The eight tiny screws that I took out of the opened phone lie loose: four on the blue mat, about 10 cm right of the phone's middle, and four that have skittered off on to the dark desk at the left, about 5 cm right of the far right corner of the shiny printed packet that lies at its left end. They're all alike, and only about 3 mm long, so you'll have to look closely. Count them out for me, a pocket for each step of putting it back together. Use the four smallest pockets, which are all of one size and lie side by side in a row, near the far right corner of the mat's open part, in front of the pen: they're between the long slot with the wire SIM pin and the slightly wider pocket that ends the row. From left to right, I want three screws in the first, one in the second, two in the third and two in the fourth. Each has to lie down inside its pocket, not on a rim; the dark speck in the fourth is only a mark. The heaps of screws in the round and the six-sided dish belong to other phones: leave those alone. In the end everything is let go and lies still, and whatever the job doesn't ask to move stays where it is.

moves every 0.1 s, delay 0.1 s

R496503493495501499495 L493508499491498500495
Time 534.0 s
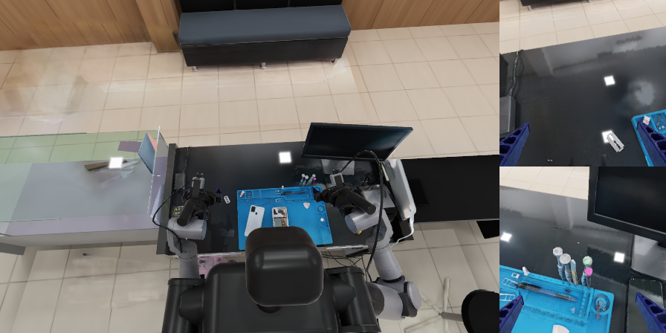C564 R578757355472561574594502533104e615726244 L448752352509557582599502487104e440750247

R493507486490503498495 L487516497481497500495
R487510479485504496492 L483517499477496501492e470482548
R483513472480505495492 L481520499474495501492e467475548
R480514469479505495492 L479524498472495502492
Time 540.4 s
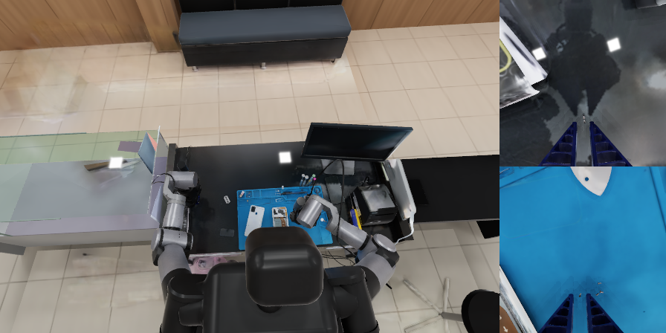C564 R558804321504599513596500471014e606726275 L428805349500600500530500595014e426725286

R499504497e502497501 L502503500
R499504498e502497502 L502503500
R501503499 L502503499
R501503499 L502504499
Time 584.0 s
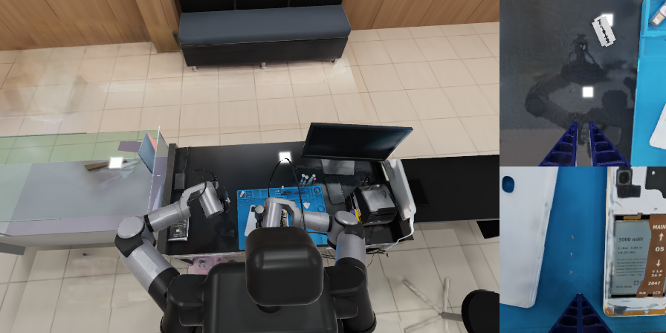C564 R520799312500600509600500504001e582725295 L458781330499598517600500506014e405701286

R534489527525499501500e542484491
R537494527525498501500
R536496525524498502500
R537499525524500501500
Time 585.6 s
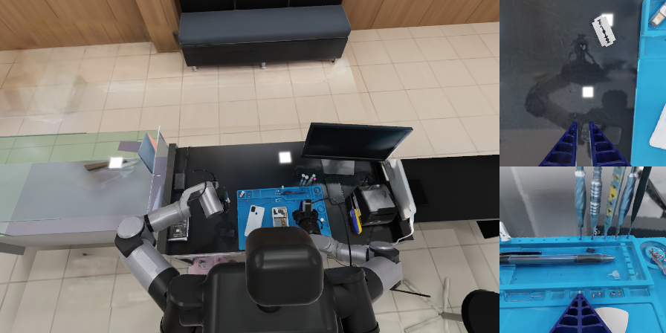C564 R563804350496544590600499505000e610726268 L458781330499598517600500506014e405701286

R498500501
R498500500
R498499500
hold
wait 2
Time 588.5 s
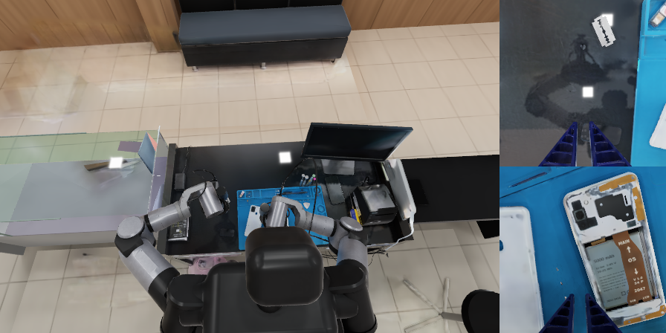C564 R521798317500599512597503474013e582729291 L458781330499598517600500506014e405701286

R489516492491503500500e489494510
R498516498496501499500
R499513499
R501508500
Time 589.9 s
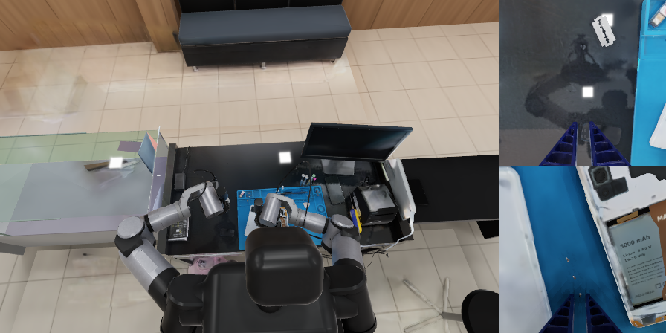C564 R516806313500600500596500470013e576729293 L458781330499598517600500506014e405701286

hold
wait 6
R500499500
R499497500
R500497500
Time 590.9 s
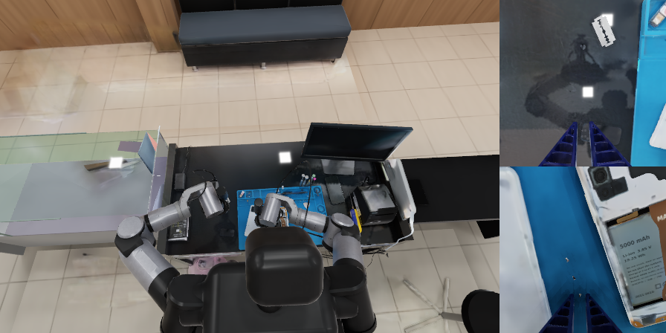C564 R517806313500600500595500470013e577728294 L458781330499598517600500506014e405701286

R500498500
R500500500
R499502500e501496504
R499502500e501496504
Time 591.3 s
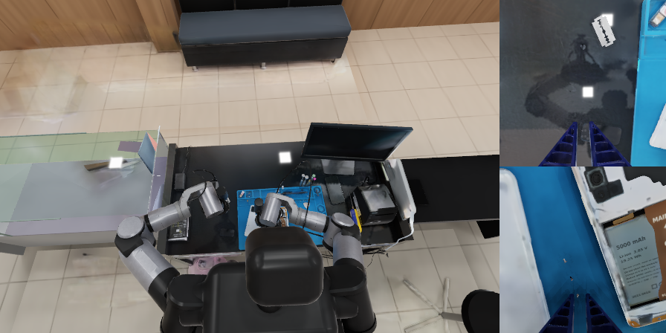C564 R517806314500600500595500470013e577728294 L458781330499598517600500506014e405701286

hold
hold
hold
R500500500500500500495
R500500500500500500495
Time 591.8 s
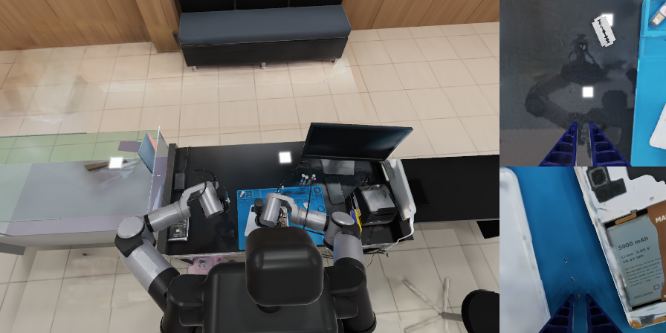C564 R517806314500600500596500471012e577727295 L458781330499598517600500506014e405701286

R499500500500500500495
R499500500500500500495
hold
hold
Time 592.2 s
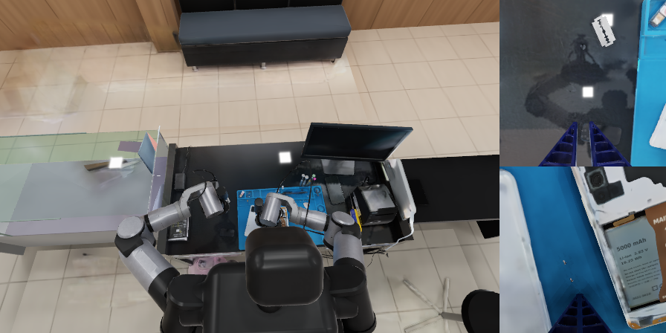C564 R517806314500600500596500470001e577726295 L458781330499598517600500506014e405701286

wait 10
R499491500
R500481500
R514473514508496500500
R528472526515492499500
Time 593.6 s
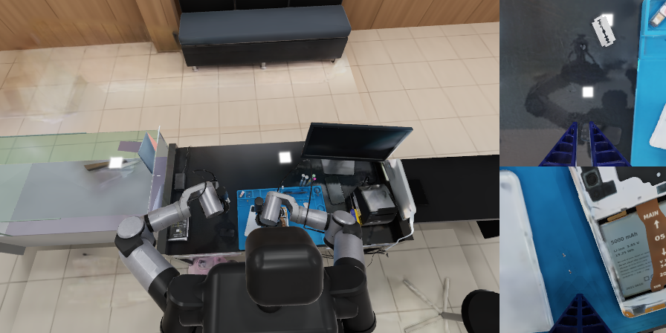C564 R519802315501600502596500471001e580725296 L458781330499598517600500506014e405701286

R541480535520490498500
R546489540523487498500
R551497540523487497500
R550500539523487497500
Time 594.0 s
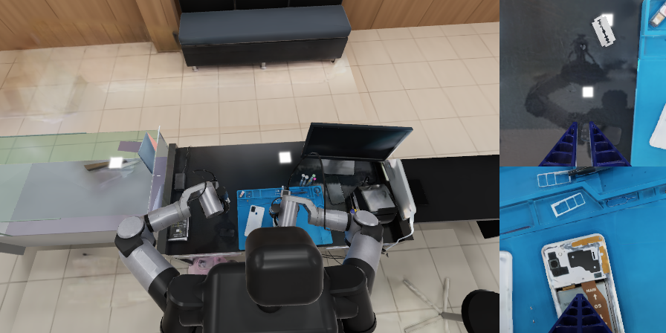C564 R537795332501594533599504487001e596718293 L458781330499598517600500506014e405701286

R545506535521489497500
R540512531518491497500
R526518521510494498500
R517521514505497498500
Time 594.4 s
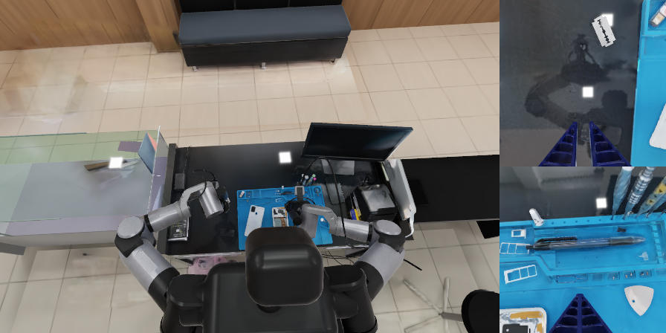C564 R554798347497581559600501503001e610714284 L458781330499598517600500506014e405701286

R506517510
R501514504
R498507502
R499502500
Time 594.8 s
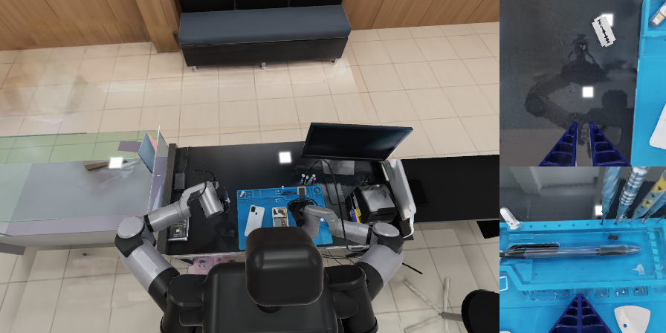C564 R557804351497579562600500505001e610716282 L458781330499598517600500506014e405701286

hold
R498499500
R498499500
R498499500
R498499500
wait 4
R500500500500500500508
R500500500500500500508
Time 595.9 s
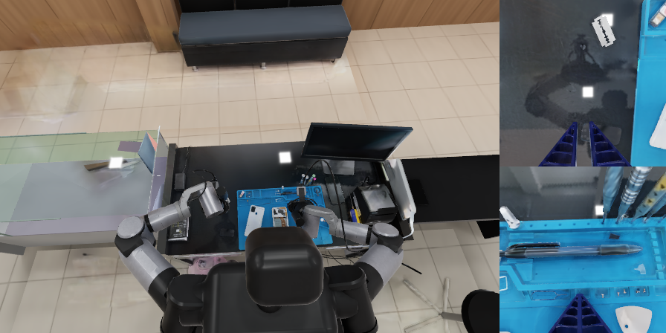C564 R557804351497579562600500505001e610716282 L458781330499598517600500506014e405701286

R500500500500500500506
hold
hold
hold
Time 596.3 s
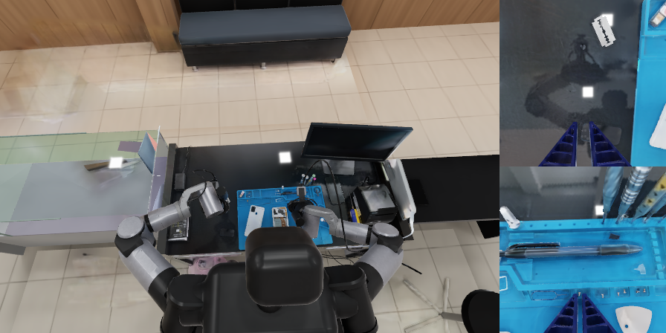C564 R557804351497579562600500505006e610716282 L458781330499598517600500506014e405701286

R498491499499500500506
R497482498499500500506
R484479489495500500500
R471482477489500500500
R455487469485499500500
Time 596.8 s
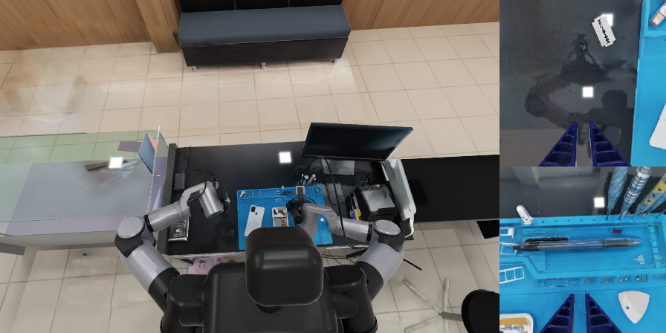C564 R552799346498583555600500504012e608714285 L458781330499598517600500506014e405701286

R450492465483499499500
R446497462483499500500e458518519
R449500463483500500500e454519516
R456505467484501499500
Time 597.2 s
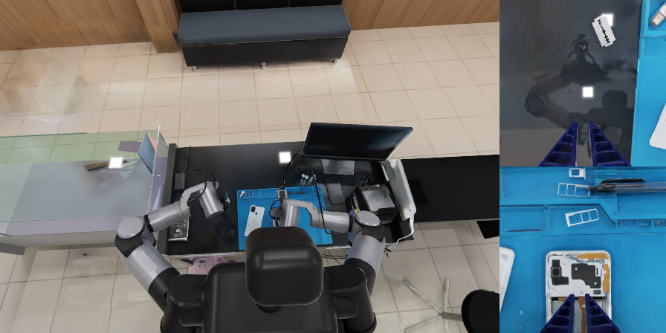C564 R531796330498595532600500505012e594718294 L458781330499598517600500506014e405701286

R463508474486501499500
R476514482491500499500
R487517490495500499500
R495517495
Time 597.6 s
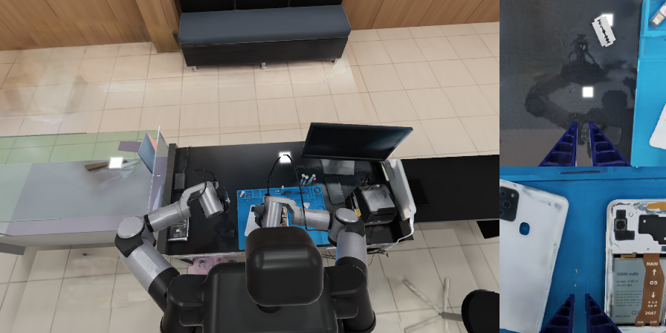C564 R517800319499599516600500505012e580723297 L458781330499598517600500506014e405701286

R499515498
R502509500
R502504499
hold
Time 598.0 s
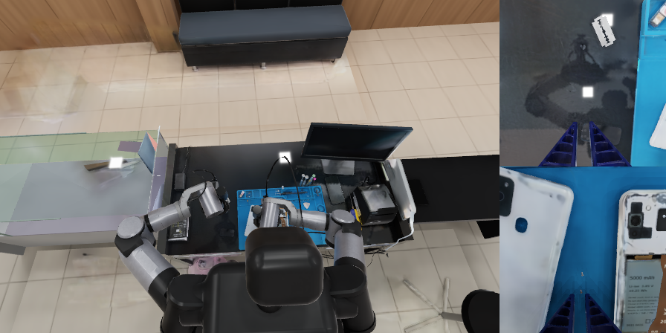C564 R516804318499599514600500505012e578725296 L458781330499598517600500506014e405701286

hold
R501503500
R501505499
R501506499
R501505499
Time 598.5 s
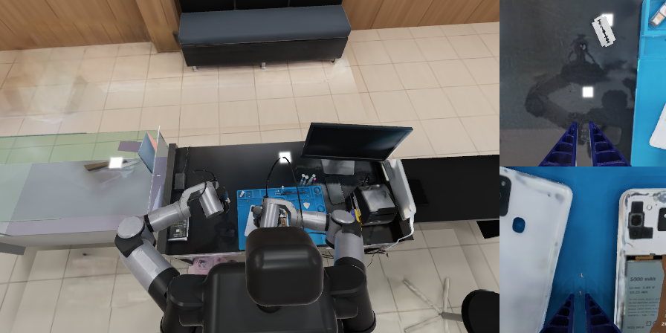C564 R517805318499599514600500505012e578725296 L458781330499598517600500506014e405701286

R501503500
hold
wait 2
R501501500500500500495
R501501500500500500495
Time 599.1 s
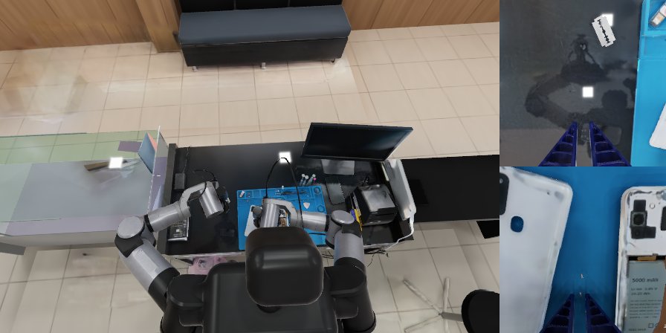C564 R516806318499599514600500505011e578725296 L458781330499598517600500506014e405701286

R501501500500501500495
R501501500500501500495
hold
hold
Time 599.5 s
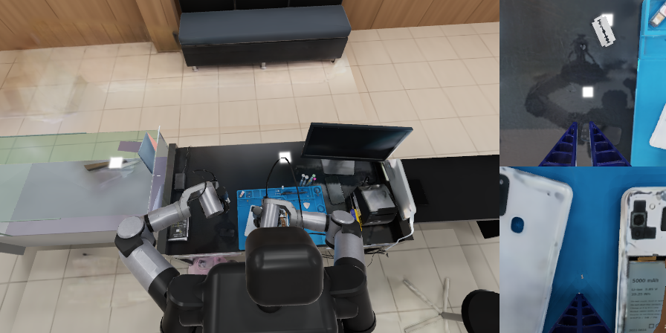C564 R516806318499599514600500505001e578725296 L458781330499598517600500506014e405701286

hold
hold
R501501499500500500506
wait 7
R502491500
R503482501
R515474513506500500500
R529473522511500501500
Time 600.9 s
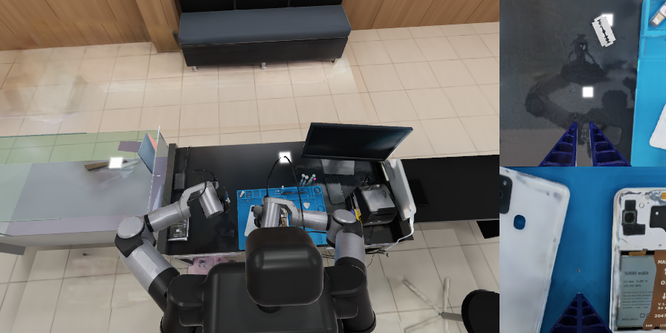C564 R518802319499599515600500505001e581724296 L458781330499598517600500506014e405701286

R544481531516500501500
R551489535519500501500
R556497534519500501500
R555501534518500501500
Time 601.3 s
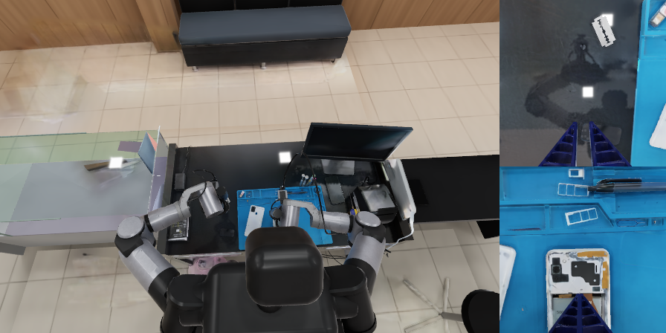C564 R537795334498592540600500505001e598717292 L458781330499598517600500506014e405701286

R550508531516500500500
R543512529514500500500
R530518520508501500500
R518521513504501500500e501512487
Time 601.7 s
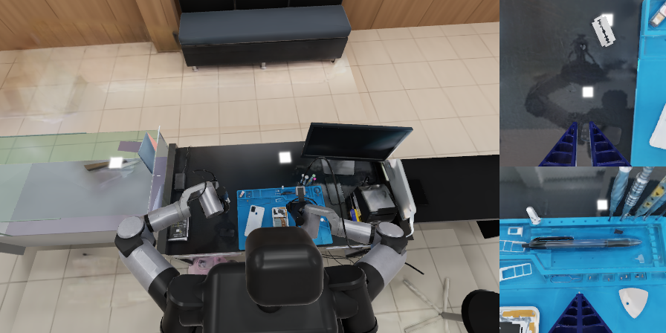C564 R555798347496580559600500506001e611714282 L458781330499598517600500506014e405701286

R507518508e496513492
R504514504
R500506504
R500502501
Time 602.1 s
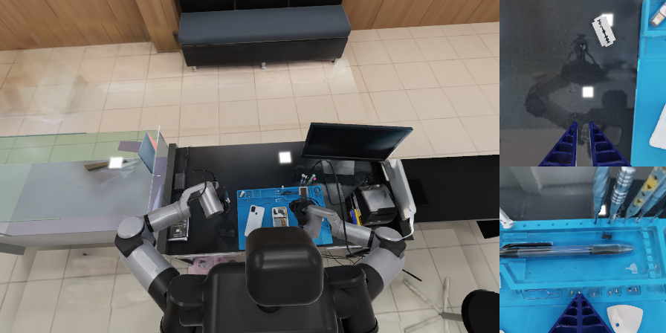C564 R559804350497579561600500505001e611718279 L458781330499598517600500506014e405701286

hold
hold
R499500500500500500514
R499500500500500500507
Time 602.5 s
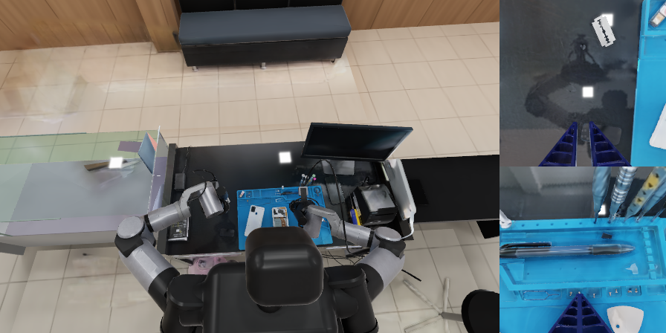C564 R559804351497579561600500505003e611718279 L458781330499598517600500506014e405701286

hold
hold
hold
hold
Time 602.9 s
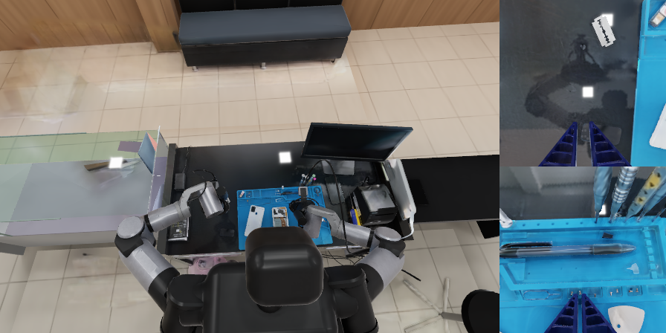C564 R558804351497579561600500505006e611718279 L458781330499598517600500506014e405701286

hold
R499491499500500500507
R497482498499500500507
R482479490494499500500
R469480482490498499500
R452485474486497499500
